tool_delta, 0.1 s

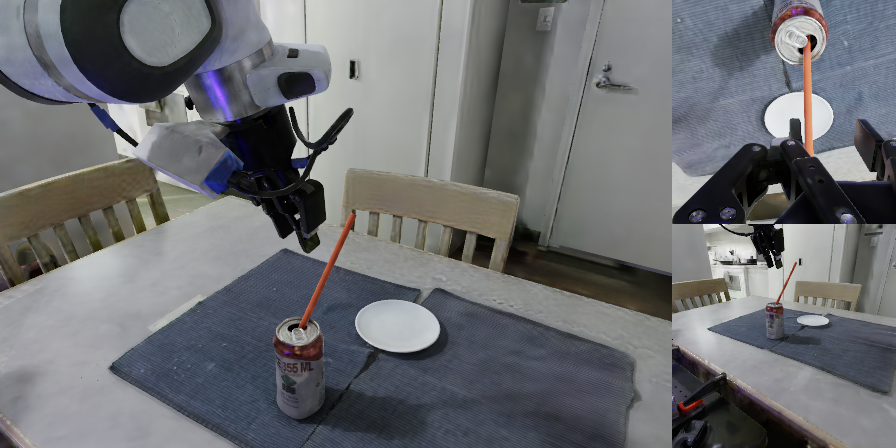R -46 240 475, 25 94 23, -66 -1 75, 40. Camera 487, 0 43 90, 100 0 0

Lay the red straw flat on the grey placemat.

R497495510501498501501
